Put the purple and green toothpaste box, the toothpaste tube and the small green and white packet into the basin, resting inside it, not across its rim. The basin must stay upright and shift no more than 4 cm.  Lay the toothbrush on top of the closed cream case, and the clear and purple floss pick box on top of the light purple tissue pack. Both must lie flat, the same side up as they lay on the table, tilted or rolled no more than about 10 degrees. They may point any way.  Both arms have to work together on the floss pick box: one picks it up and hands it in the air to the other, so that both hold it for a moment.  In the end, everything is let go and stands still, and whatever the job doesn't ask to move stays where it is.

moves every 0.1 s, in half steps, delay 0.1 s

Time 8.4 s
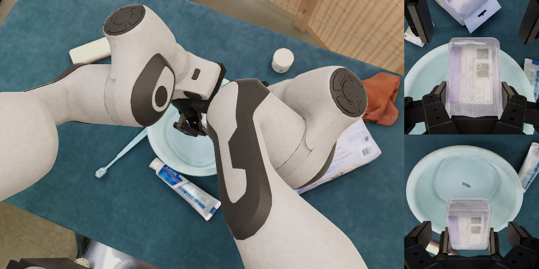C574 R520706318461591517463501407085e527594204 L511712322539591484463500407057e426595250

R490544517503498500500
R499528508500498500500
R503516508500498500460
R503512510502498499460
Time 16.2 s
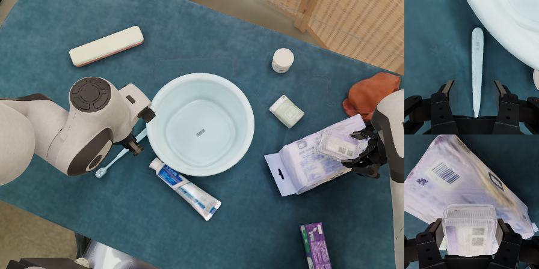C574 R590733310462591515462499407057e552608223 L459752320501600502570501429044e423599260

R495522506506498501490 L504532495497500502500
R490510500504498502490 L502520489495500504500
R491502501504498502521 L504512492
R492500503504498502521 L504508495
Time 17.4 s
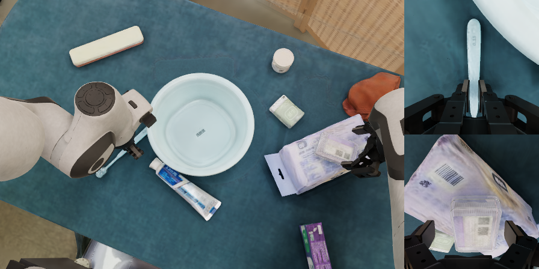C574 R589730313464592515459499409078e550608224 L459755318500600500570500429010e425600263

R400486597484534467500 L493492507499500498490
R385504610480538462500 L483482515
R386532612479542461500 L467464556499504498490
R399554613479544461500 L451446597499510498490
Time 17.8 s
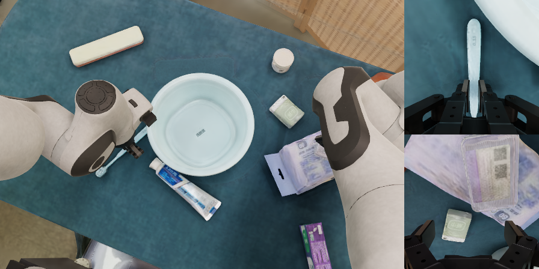C574 R571728328482598509444498417078e541608229 L458755320499600499571500429010e424601264

R434590592481538467500 L452424641500518497490
R463616576483532473500 L457410666500524497490
R496610550489524481500 L466402675500528497490
R517592534495516486500 L476404678500530497490
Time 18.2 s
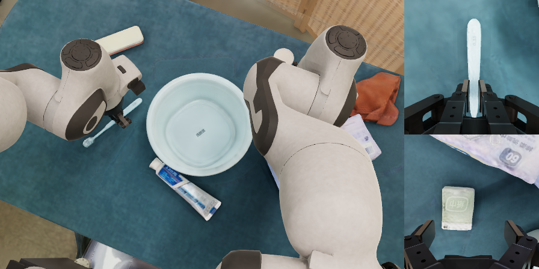C574 R558740338496600500431497427078e534615239 L451744342498600500565501424010e421601266

R526554523500510490500 L480412677499530496490
R523524518503506493500 L482420681499532496490
R516504515504504495500 L482444683498532494490
R509498513 L483462688496534495490
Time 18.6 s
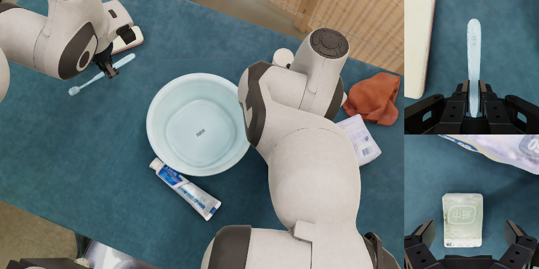C574 R561747340499600498429498430078e533621245 L447730367497600501554502416010e419605272

R504500509 L487514663496530495490
R505502506 L492558636496528495490
R504504505 L498580590498522494490
R502504503 L501578556498516494490
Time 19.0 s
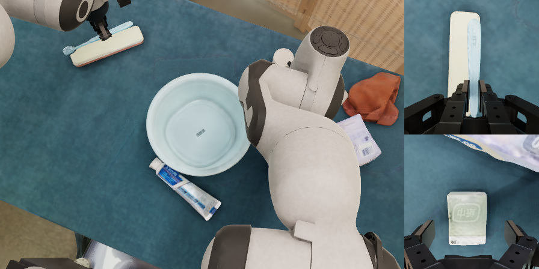C574 R561746341500600499428499430078e533621245 L445734386498600500544501410010e419614284

R503504500 L500546534499512496490
L501512529504510495490
L500486527505508494490
L499476523505508494490
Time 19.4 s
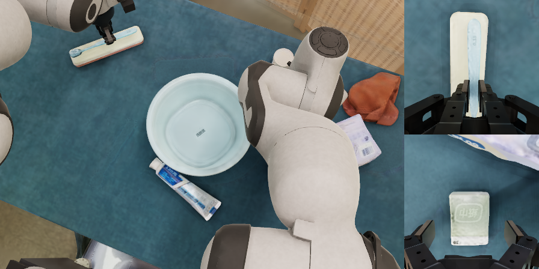C574 R562747341500600500428500431078e533622245 L445743388498600497542499409010e420621290

L498476518505506494490
L498480514504506495490
L497484510504504495490
L501488504502502496490
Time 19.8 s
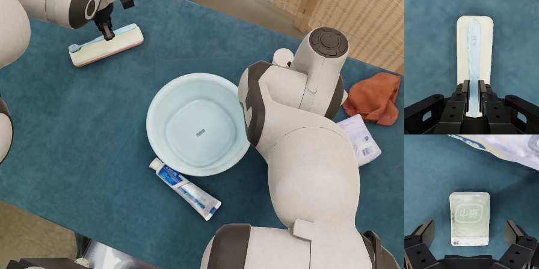C574 R562747341500600500428500431078e533622245 L445741391498600499540500408010e420621290

L504492499
L505494496
L505498496
L502500496
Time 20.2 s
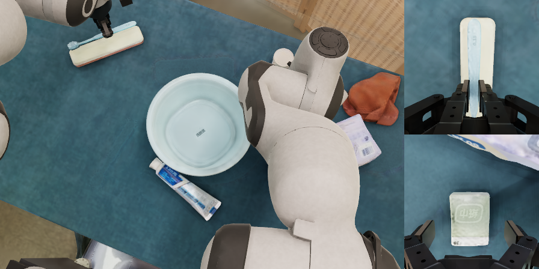C574 R562747341500600500428500431078e533622245 L445740391500600500539500408010e419620290

L499500496
L499502496
L498502494
L498502494
L498500497
hold
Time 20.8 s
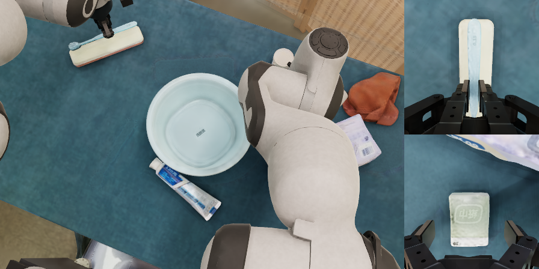C574 R562747341500600500428500431078e533622245 L445740391500600499539500408010e419620290

hold
hold
hold
hold
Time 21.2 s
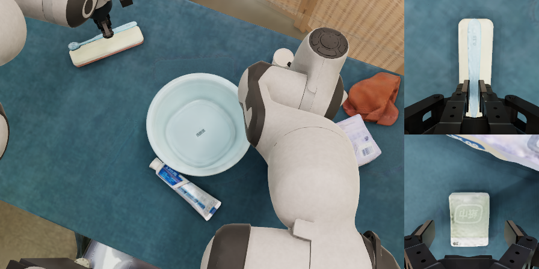C574 R562747341500600500428500431078e533622245 L445740391500600500539500408010e419620290

hold
R500506510503498500500 L502512506504500499490
R501516519507498500500 L502520513508500497490
R501536519507498500500 L503534510506500498490
R499554516 L500546507
R498560511 L502550506
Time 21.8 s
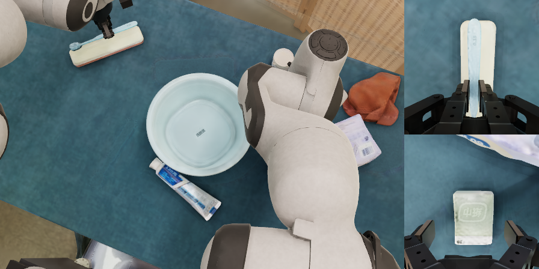C574 R562749342502600503428503431078e533622246 L445742391501600502539502408010e419620290

R495558511 L501552509
R495542504498498504500 L501544509
R493526497494498505500 L501536512
R493516500494498505460 L500526503497500502490
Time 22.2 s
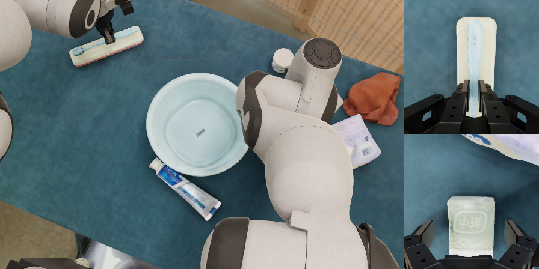C574 R562755341502600502428503430078e533625247 L445748391501600502540502408010e419622292

R492510503496498505460 L498518497494502502490
R494510505496498505460 L499512498495502504490
R494510505496498505460 L499510498
R494510505496498505460 L499508498495502504520
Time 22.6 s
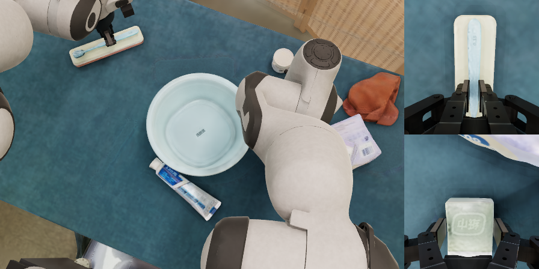C574 R562755341502600502428503430044e533625247 L445749390501600502540501408010e419623292

R494510505496498505460 L499508498495502504520
R495512504496498505460 L500508500495502504520
R496512505498500504460 L500508500495502504511
R499496506498500504460 L500490503
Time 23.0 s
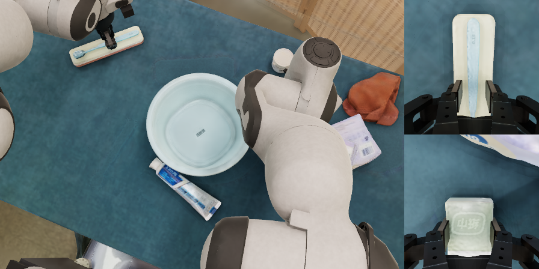C574 R561754341501600500428501430042e533625248 L445749389501600500540500408030e419623292

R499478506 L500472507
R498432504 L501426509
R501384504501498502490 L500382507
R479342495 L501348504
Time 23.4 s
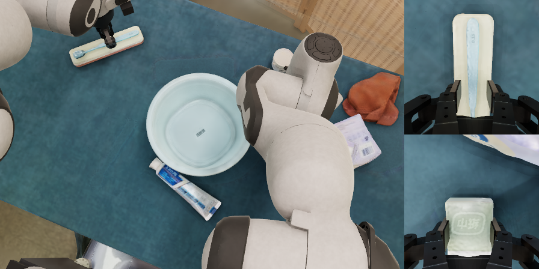C574 R561751342500600499429499430042e533623246 L445744390500600499539499408030e419621290

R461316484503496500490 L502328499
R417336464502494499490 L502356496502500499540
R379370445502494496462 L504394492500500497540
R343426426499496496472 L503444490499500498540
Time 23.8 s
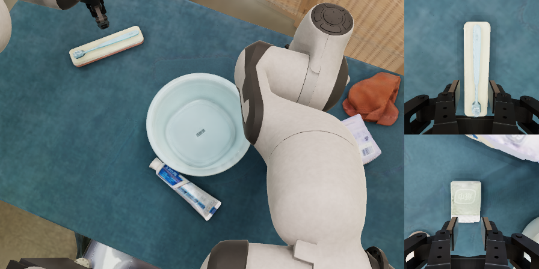C574 R552727343498600500431499427020e530614238 L445720391499600501539501408042e418614284

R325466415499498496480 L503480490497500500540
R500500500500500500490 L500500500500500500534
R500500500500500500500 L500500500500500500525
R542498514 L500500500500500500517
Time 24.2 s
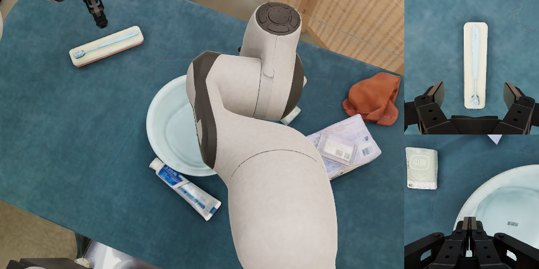C574 R535724339497600499434497425001e525609233 L445717391499600500539501408077e418611282

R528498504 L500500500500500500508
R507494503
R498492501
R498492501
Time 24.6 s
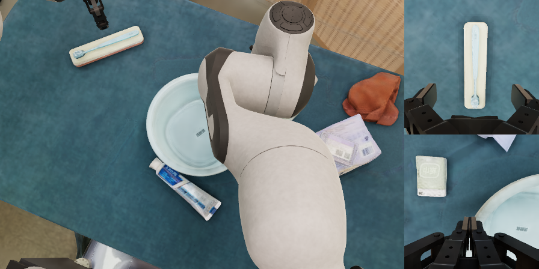C574 R538725339497600499433497426001e526609234 L445717391499600500539501408085e418611282

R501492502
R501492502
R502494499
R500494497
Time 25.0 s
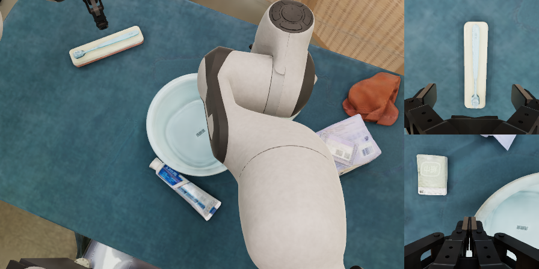C574 R538725340497600499433497426001e526609234 L444718391499600500539501408085e418611282

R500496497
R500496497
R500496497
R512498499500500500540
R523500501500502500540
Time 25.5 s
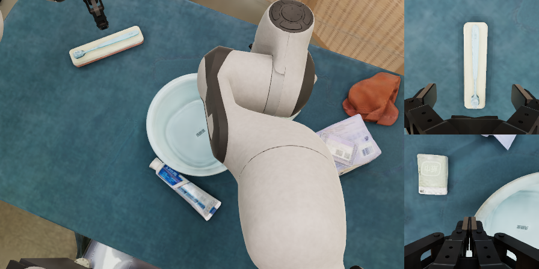C574 R538725340497600499433498426005e526609234 L445718391499600500539501408085e418611282

R555512507500504497540
R581522516500508497540
R601556523500510497540
R614588531502510496540
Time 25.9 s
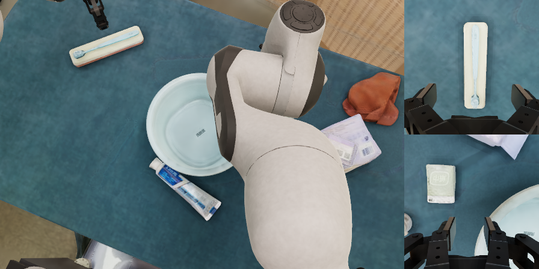C574 R547725340499600499431499428043e528611235 L445718391499600500539501408085e418611282

R592614532503508498537
R568630532504508499528
R534612530504506499519
R513586528504504499510
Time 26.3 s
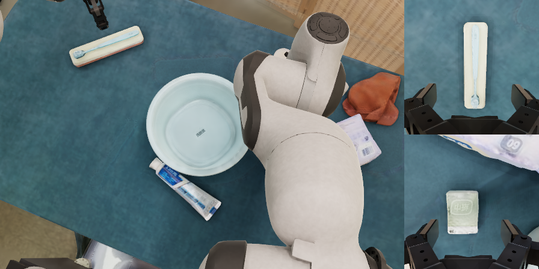C574 R559740341501600498428499431080e531617241 L445718391499600500539501408085e418611282

R503552528
R500526524507502503500
R499512523507502503500
R500508520507502503500
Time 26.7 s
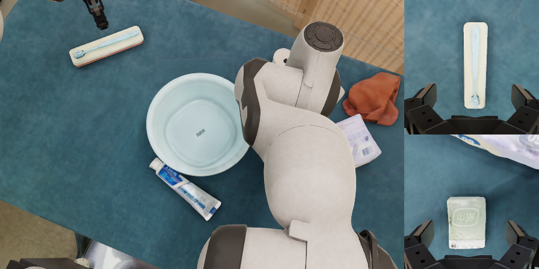C574 R560745342501600498428500431080e532621245 L445718391499600500539501408085e418611282

R498510518505502504500
R498512514
R499512513
R501512509
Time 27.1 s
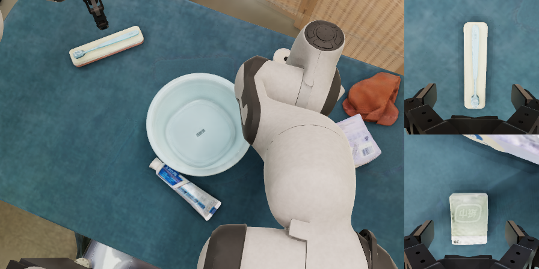C574 R560746343501600500427500431080e532622245 L445718391499600500539501408085e418611282

R502508506
R502504503
hold
hold
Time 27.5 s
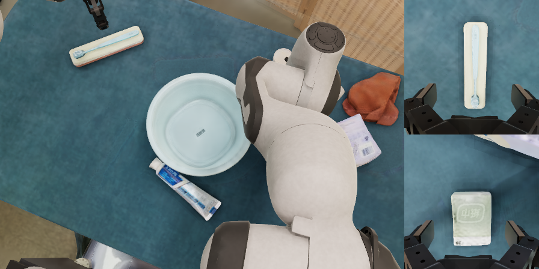C574 R560747344500600500427500431080e533623246 L445718391499600500539501408085e418611282

R497496500
R498498497
R498498497
R499498496
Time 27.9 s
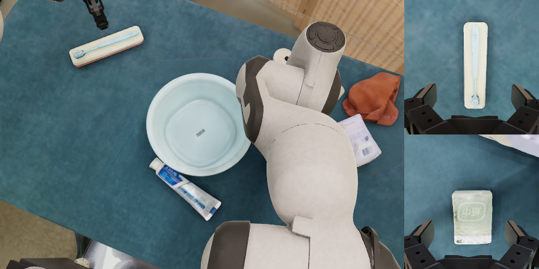C574 R560747344500600501427500431080e533623246 L445718391499600500539501408085e418611282

R499498496
R499498496
R499498496
R501508504503498498500
R504516512508496497500
R504536512506496498500
R503556508
R502558503
R502552503
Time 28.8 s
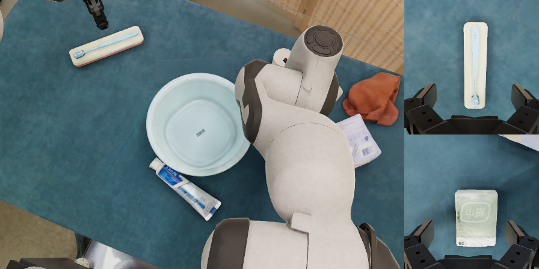C574 R560752345501600503429502430080e533625248 L445718391499600500539501408085e418611282

R500532497497498500500
R500516493496498501500
R499504496496500501460
R499500498497500500460
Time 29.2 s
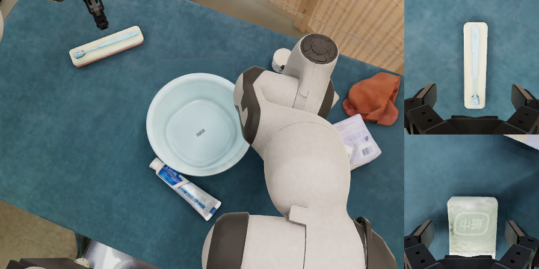C574 R560756344501600502429502430076e533627249 L445718391499600500539501408085e418611282

R499500498497500500460
R499500498497500500460
R499500498497500500460
R499502498497500500460
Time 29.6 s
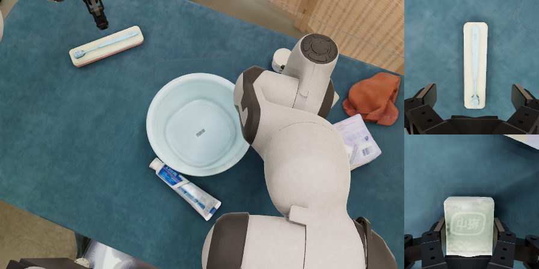C574 R560756344501600502429502430045e533627249 L445718391499600500539501408085e418611282

R500502497497500500460
R500502497497500500460
R500502497497500500460
hold
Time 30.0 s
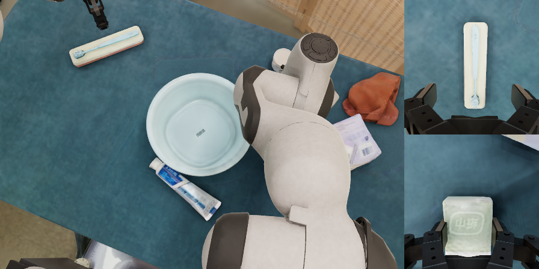C574 R560756344500600501429501430045e533627249 L445718391499600500539501408085e418611282

hold
hold
hold
R501486502
R501470502
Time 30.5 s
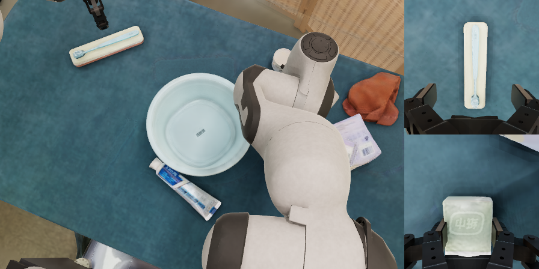C574 R560755344500600500429500430045e533627249 L445718391499600500539501408085e418611282

R501424502
R503378500
R484338492502498499490
R466316480
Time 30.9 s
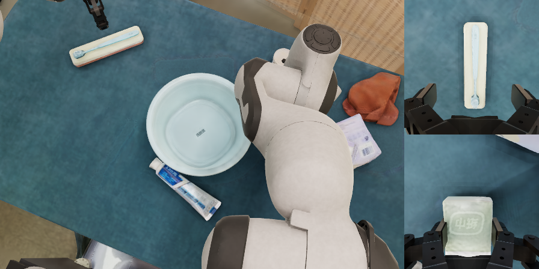C574 R559746345500600500430499429045e533623246 L445718391499600500539501408085e418611282

R421338459502498499490
R381372438500498497490
R345426419
R326468409499498498490
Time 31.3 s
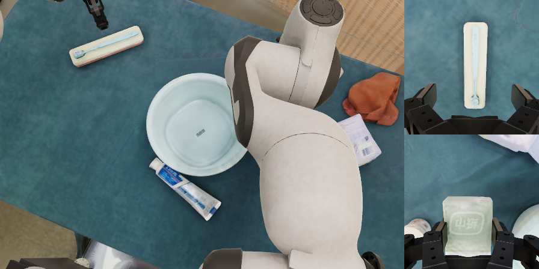C574 R546724343500600500432500427045e528612237 L445718391499600500539501408085e418611282

R319496404
R324506407503498498490
R340508416505500496490
R354504421508500497490
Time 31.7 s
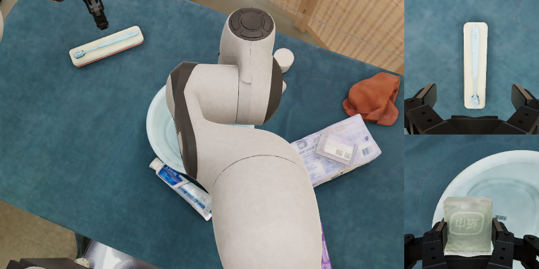C574 R517726332499600497434498425045e521606230 L445718391499600500539501408085e418611282

R393498437508502497490
R426494452509502499490
R467490467507504500490
R493488480507504500490
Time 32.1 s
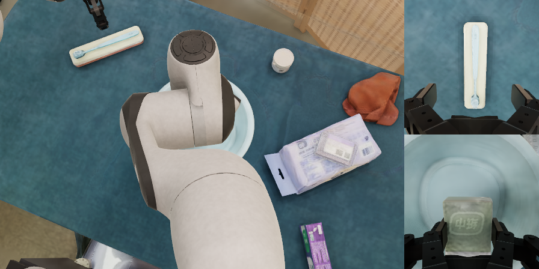C574 R501727325500600497435498424045e516604226 L445718391499600500539501408085e418611282

R505488486507504500490
R507488490507504500490
R507488490507504500490
R507488490507504500490
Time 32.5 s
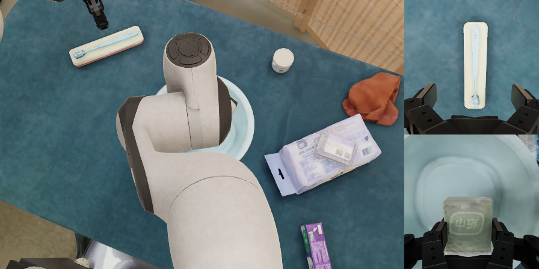C574 R501727325500600498434498425045e516604225 L445718391499600500539501408085e418611282

R507490490506504498490
R506492491
R503496493
hold
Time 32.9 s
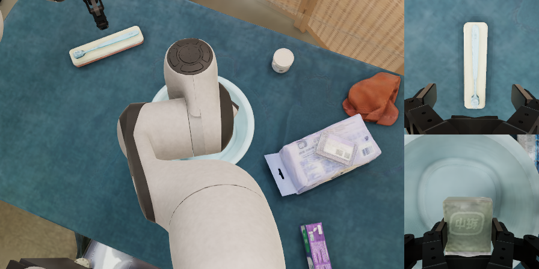C574 R502726324500600500433501426045e517602223 L445718391499600500539501408085e418611282

hold
R498504504
R498502504
R499502506
R499502506
R498502504
R498502504
R498502504
R498502504
R499502506
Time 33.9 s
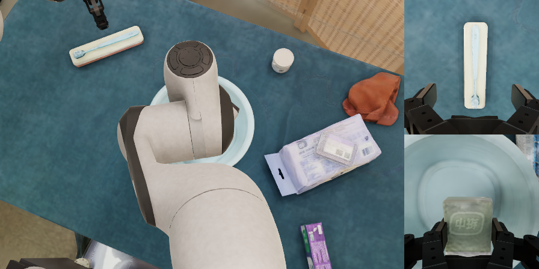C574 R502725323501600501433501426045e517602222 L445717391499600500539501408085e418611282

R499502506
R498516514503498500490
R496530522506498501490
R497568520
R499602513
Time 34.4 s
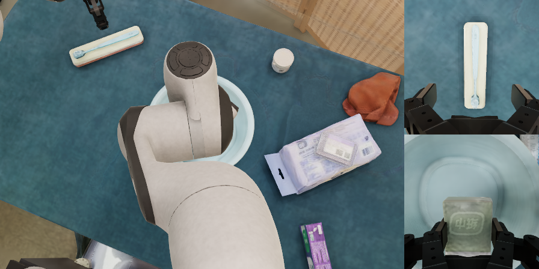C574 R502728325500600503433503426045e516604225 L445717391499600500539501408085e418611282

R499626506
R500638503
R498612501
R497584502
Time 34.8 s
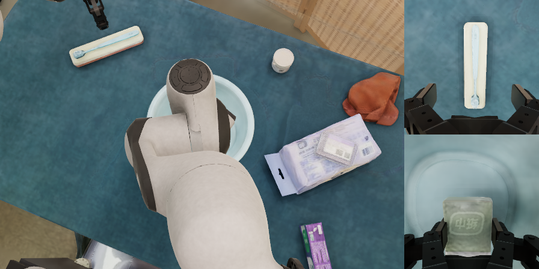C574 R502747325501600503433503426045e515610233 L445717391499600500539501408085e418611282

R495548506
R494524509
R496508501498500504490
R497500490494500502490
